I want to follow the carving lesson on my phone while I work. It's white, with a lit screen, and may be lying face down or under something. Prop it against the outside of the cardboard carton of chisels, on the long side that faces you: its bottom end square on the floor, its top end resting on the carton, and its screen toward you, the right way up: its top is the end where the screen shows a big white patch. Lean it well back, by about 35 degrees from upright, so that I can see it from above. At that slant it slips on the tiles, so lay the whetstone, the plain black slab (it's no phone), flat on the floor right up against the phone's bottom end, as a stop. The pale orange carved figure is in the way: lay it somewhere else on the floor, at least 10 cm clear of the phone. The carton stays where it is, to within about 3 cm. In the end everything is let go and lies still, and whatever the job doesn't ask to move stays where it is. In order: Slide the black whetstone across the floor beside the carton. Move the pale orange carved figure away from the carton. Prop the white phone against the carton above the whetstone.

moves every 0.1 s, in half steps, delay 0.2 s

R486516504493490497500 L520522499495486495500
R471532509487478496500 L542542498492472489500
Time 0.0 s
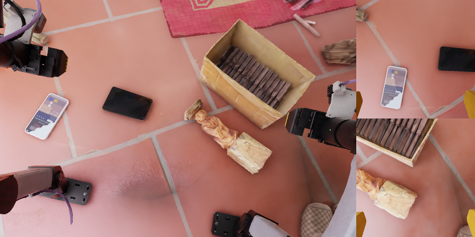C569 R599644301510590542598499479093 L431643338510587548598500481093

R459548512481468495500 L558558497490460485500
R458556515479464493500 L561552499494450485500
R462556514478464491500 L553544504498442484500
R462554514480464489500 L551542504500438484500
R464552516480464489500 L551546504497436482500
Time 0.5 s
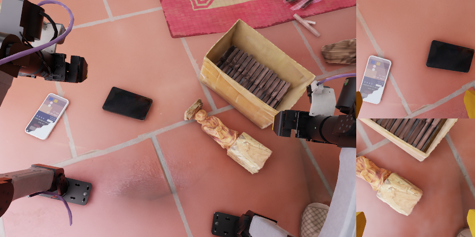C569 R592651302505594535600497494093 L441655336508592539600493495093

R464552516480462489500 L554548506497436482500
R464554518480462489500 L554554508495436483500
R464554516480462489500 L556560509493436483500
R464554514480462489500 L558564509491438483500
R464554514480462489500 L558562507491438483500
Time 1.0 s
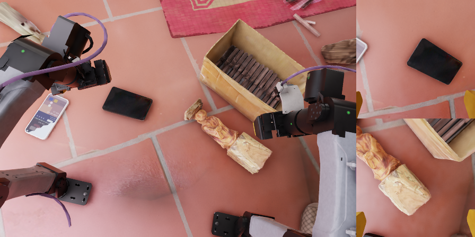C569 R584661306503597523598493518093 L454665335504593536595485527093

R463556512478462489500 L560562507491440483500
R461556512478462489500 L559562505491440483500
R463556510478462489500 L559564503490440485500
R463556508478462489500 L559566503490440485500
R463556508476462490500 L559566501490440485500
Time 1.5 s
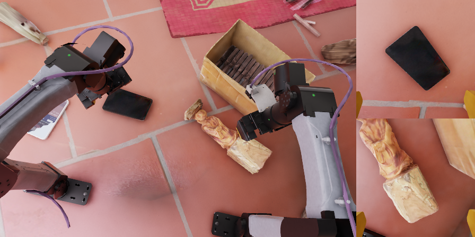C569 R575671309503599511590492542093 L466678335503596529579480558093

R462556506476462490500 L559568499488442486500
R466552505476464492500 L556564497488446486500
R470542505480468491500 L552558496488452486500
R476532504485472492500 L545548493490460487500
R486518502491480493500 L531532489491472491500
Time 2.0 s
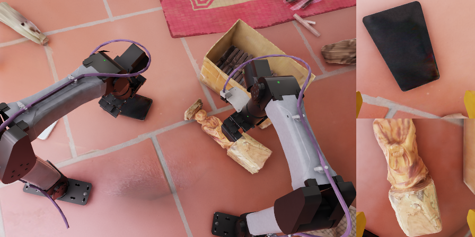C569 R566682312507600499578495563093 L478691336503597524554479581093

R490512504491484495500 L526528486491476493500
R492510503493486495500 L522528486489480494500
R490512504491486495500 L522530484489482496500
R488510502491486495500 L520530485489486496500
R490508502491488495500 L520526485490488498500
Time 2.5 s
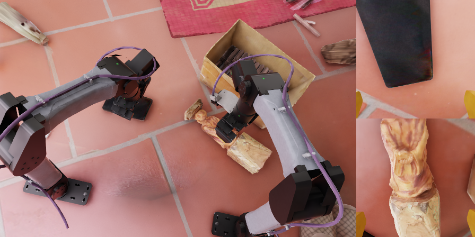C569 R563686313509599495571497571093 L484696337504597523538477590093

R492506501491488495500 L518524483490490498500
R492506499491488495500 L516526483490490500500
R492506499491488495500 L518522483490490498500
R495504497491490497500 L514518484492494499500
R499500494493494497500 L508514485492496499500
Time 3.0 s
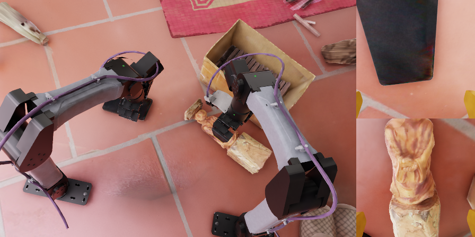C569 R561689314511599493566498575093 L487699337505598521530478593093

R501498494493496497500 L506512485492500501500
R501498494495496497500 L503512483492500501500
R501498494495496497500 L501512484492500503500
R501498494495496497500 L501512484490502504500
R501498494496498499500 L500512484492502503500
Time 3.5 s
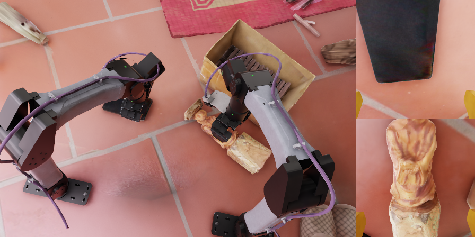C569 R560689314511599492565498576093 L488700337507597521527478594093

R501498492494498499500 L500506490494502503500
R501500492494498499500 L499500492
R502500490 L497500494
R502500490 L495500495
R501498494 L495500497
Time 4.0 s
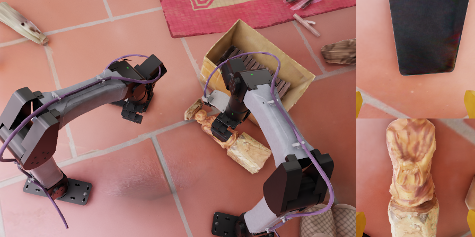C569 R560689315512599492564499577093 L489701336507598519528480594093

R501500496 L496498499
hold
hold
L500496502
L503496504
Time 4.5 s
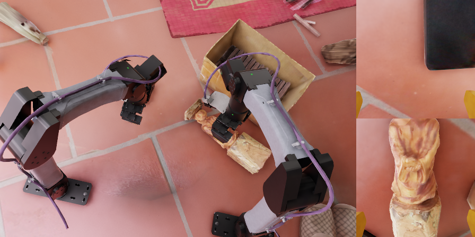C569 R560689314513599490563500577093 L488701335505598518528481594093

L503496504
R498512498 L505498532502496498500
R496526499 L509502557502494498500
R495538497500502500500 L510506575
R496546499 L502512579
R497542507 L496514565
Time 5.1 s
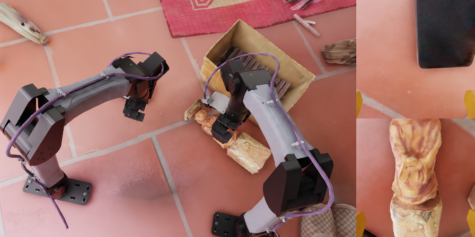C569 R560690313513599489563500577093 L490702339506598518527481594093

R496538511506504501500 L498514551
R496534511506504501500 L497514535
R498534510506504501500 L498514527
R499534508504504501500 L495524519
R499536508 L497534517
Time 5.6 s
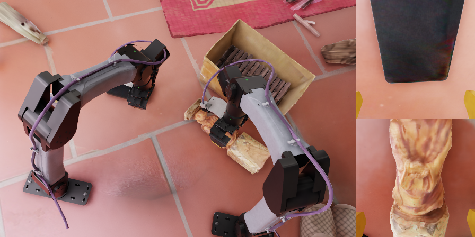C569 R560695312513598488563501578093 L491705349505598518525481595093

R499536508 L497544519
R501536506 L497554517
R501536506 L495548523
R501536506504504501500 L499534531
R501528508504504501500 L499518531
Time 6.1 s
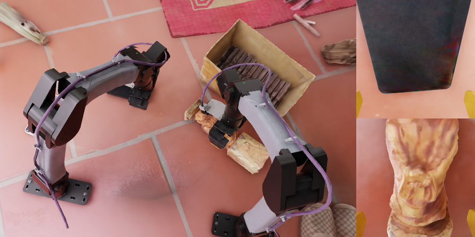C569 R560700311513598488563501578093 L492710350505598517526482595093

R501528508 L500510528498502498500
R501530508 L504506526492502499500
R501534506 L501510520484502502500
R503536504 L491516507479502505500
R501530506 L486516500481502505500
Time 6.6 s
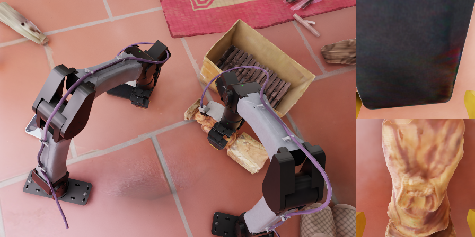C569 R560703311513599489563501578093 L493714354504599514526485596093

R501526506 L483516497481502505500
R501526508 L483518497481502507500
R503528504 L483520497481500507500
R503524504 L483516497484500504500
R501520504 L483510497490500504500
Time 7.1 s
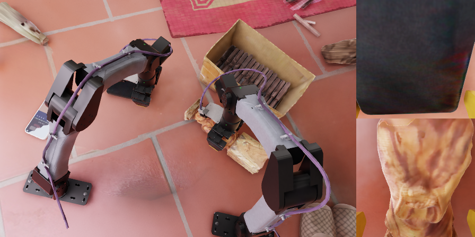C569 R560706311513599489563501578093 L493716355501600504526496596093

R501516506 L483504497494502503500
R501516506 L486502498
R503516504 L488502500
R503516504 L488502500
R503512504 L488502500
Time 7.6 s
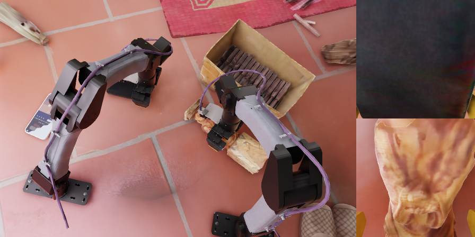C569 R560707311513599489563500578093 L493718354500600500526500597093

R501508504 L490502502
R501502504 L496502499
hold
hold
hold
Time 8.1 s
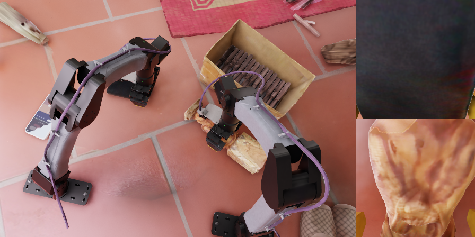C569 R560708312513599490563500578093 L491718354499600499527501596093

hold
hold
hold
R500500498500500500491 L500502498498500500491
R500500498500500500491 L500502498498500500491
R500500498500500500482 L500502498498500500482
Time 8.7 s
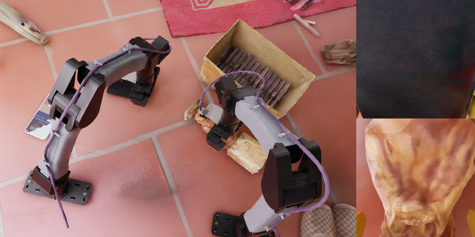C569 R561708312513599490564500577092 L491718354499600499527501596092

R500498500500500500482 L500502498498500500491
R500498500500498500482 L500502500498500500491
R500498498500498500482 L500502500498500500491
R500498498500498500482
R500498498500498500491
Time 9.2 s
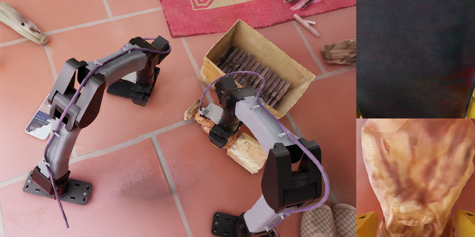C569 R561709312513599490564499577070 L491718354499600499527501596089

R500498498500498500491
R500476498500498500491 L503466493500504500490
R500454498 L508430487500508500490
R507436493 L516428475500524500490
R512416488 L522434472504538499490
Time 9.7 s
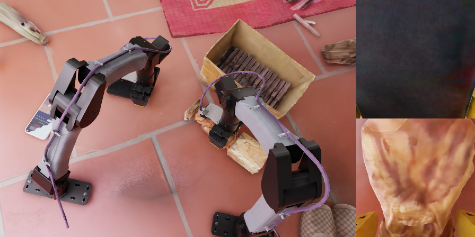C569 R561709312513599490564499577070 L491717354499600497527503596089

R531416477500494500490 L529450463508550499490
R549418466504490497490 L534454456510556496490
R562424454506486497490 L534454456511560494490
R566436443503484495490 L532454457511560494490
R567448439501482494490 L535444464515560492490
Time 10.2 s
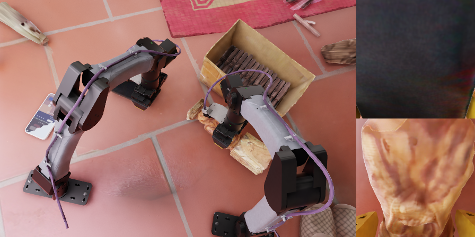C569 R564704310510599489564502577070 L496715347497600492549509587089

R566456443499480494490 L539442466517560489490
R567458449501478494490 L539444464516562487490
R570456453505478493490 L541446463516562487490
R572456456505478491490 L541446467516560485490
R573460460507478491490 L546448469518560485490
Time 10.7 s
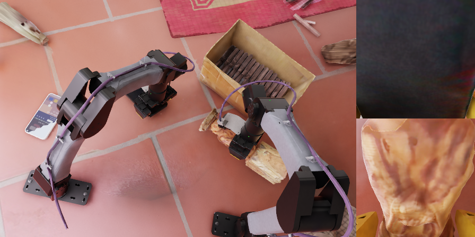C569 R575702301509599489558504581070 L500716337494599490576511564089

R576462468506478489490 L546450469518560483490
R576466470506476489490 L546450469518562483490
R579466478508476489490 L548450468516562483490
R580468481508476489490 L548450468516562483490
R581468489510476486490 L548452468516562483490
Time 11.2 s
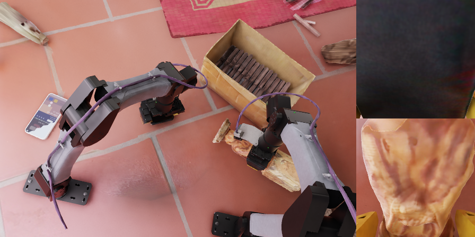C569 R587701293507599488552506585070 L506716327493599491594510533089

R584470493510476486490 L548452468515560481490
R584470495510476484490 L548452468513560482490
R587472497510476484490 L548452468513560482490
R587472497510476484490 L549454466513562482490
R587474499508476485490 L551454466513562482490
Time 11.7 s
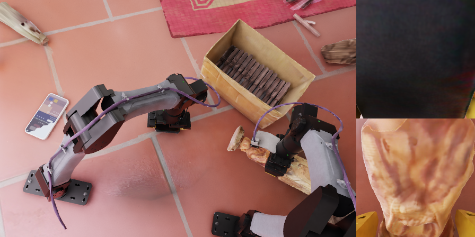C569 R600701289506599490546506589070 L512715319492599492600508497089

R589476502508476485490 L553454465513562482490
R592478506506476485490 L554454467513560480490
R589490511505478483490 L554456471511560480490
R582494518507480483490 L555458475511556480490
R568488524511484480490 L550458486511544480490
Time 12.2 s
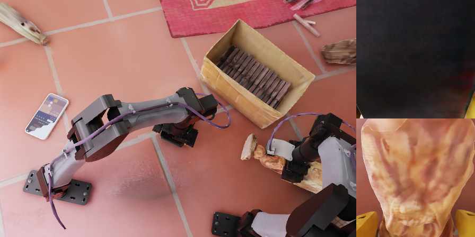C569 R612703285505599491538507592070 L517715309491599493592506461089

R554488524511486480490 L544470495511530482490
R544488524509490480490 L537482502511520482490
R535494519507494483490 L535492507512514484490
R530496513503496483490 L535496507512512484490
R528498512504498485490 L535502505512510484490
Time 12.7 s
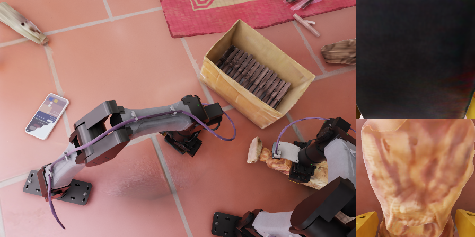C569 R618706286507600494532504595070 L520715305492599494581503442089

R526500510504498487490 L535502503512510484490
R524502510504498487490 L533504503512508484490
R522504511502498490490 L529508502510508486490
R522502509502498490490 L527506502510508486490
R520500509503498491490 L523504503508508489490
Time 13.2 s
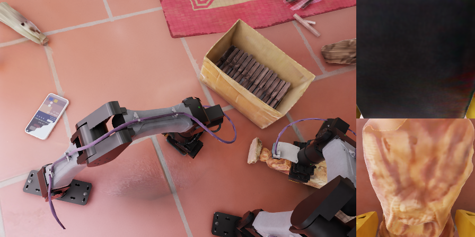C569 R619708286510599494532502595070 L522717305493600495579502439089

R520500509503498491490 L521502503509506491490
R520500509503498491490 L520500501509506491490
R520500509503498491490 L520500501509506491490
R520498509503498491490 L520500501509506491490
R517498507501498492490 L518498501507504491490
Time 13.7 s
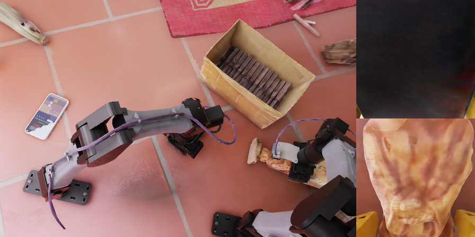C569 R619708286510599495532502595070 L523717305494600496579502438089

R515496506501498494490 L514498502505502491490
R511494504 L510498500503502493490
R509494503 L512498500503502493490
R509494503 L510498500503502493490
R509494503 L510498500503500493490
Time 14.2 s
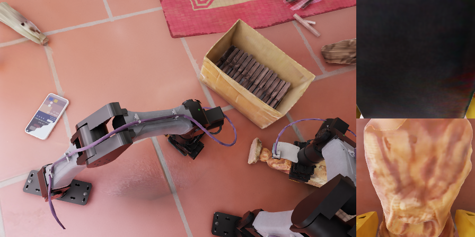C569 R620708287512599495531501595070 L523718305495600497577502437089

R507494503 L510498502503500493490
R507496503 L510498502
R505496503 L510498502
R505496503 L510498502
R505496503 L510498502
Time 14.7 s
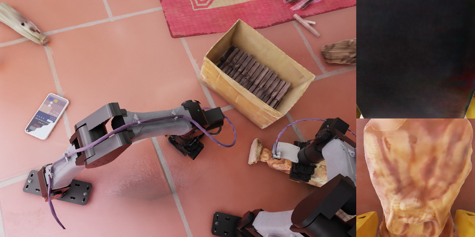C569 R620708287512599495530501595070 L523718304496600498577502436089

R505496503 L510498502
R505496503 L510498502
R502496502 L510498502
R500496502 L510498502
R500496502 L510498502
R500496502 L509498503
R500496502 L509498503
R500496502 L507498503
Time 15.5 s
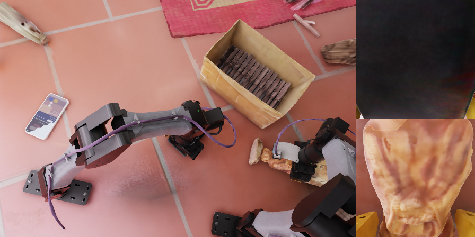C569 R621708287513599494530501595070 L523718304496600498577502436089

R500496502 L507498503
R500496502 L507498503
R500496502 L507498503
R500496502 L507498505
R500496502 L507498505
R500496502 L507498503
L507498503
L509498507502494498490
L511498508502490498490
L511498508502490498490
L511498508502492498490
R498498500502500500524 L509498509500494498514
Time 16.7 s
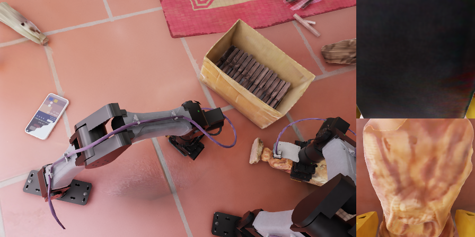C569 R621708287513599495530501595070 L524718304497600499577502437089

R498498500502500500524 L509498509500494498505
R494502499500500502517 L505498507
R482516491497500509500 L490498502497494507500
R480520487496500511500 L486498500497496509500
R480520487496500511500 L486498500497496509500
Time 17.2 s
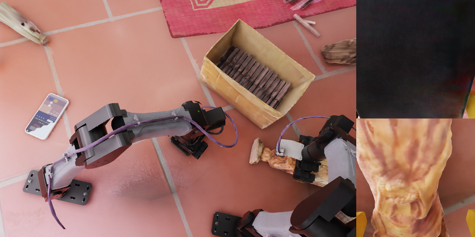C569 R624705289518598497530497595092 L527718306502600501578499438093

R478490489495500509500 L486456500497498509500
R474458492495500509500 L484412499497498509500
R473418496497498509500 L478384501497492509500
R474382502 L466376503497484509500
R472374502 L438400506494470513500
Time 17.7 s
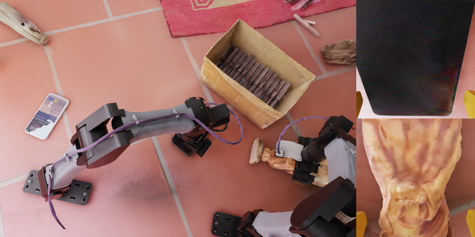C569 R623704287516599495531500595092 L530711307503600501579499439093

R463388494497498507500 L421418510490460516500
R461424486492500511500 L421436512492462513500
R463434483490500512500 L416436519493456507500
R465432485491500509500 L414432519494452503500
R470438490493498509500 L401434517492446503500
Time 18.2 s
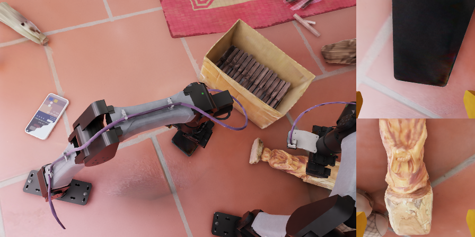C569 R622683290518598498531496595092 L525699309498600499588502453093

R472450490493498507500 L393446515491442505500
R476474488493498509500 L388460509489442506500
R478488489493498509500 L389468503487442506500
R483496493495498507500 L391470501488442504500
R485496496497498507500 L395470500488440502500
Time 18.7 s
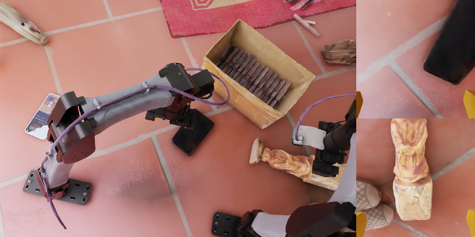C569 R619674289517598497532497595092 L511691316499600497599501484093

R488496500 L394472498488442502500
R488496500 L397476500490442500500
R490496502 L398480498490442500500
R492498501 L400482495490442500500
R496500501 L404484497491442497500
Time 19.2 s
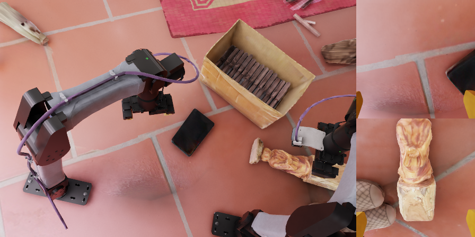C569 R618673289516599496532499595092 L494688320500600493598501521093

L404486495491442495500
L406490494491444495500
L408490494493444493500
R500504502 L412494493493444493500
L412496491495444493500
